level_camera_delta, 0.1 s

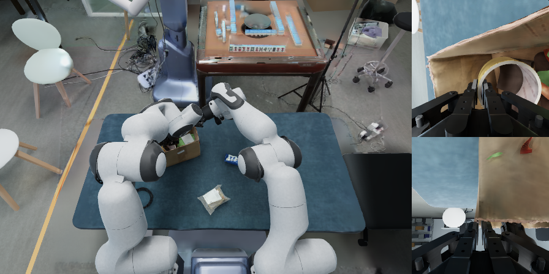R -117 1019 775, -86 48 -18, 20 -2 -98, 5. L -257 1070 670, -61 79 -7, 78 62 8, 7. Camera 1182, -2 83 56, 100 2 0

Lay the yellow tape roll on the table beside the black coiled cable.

R500504500500500500495 L502497495501501498493
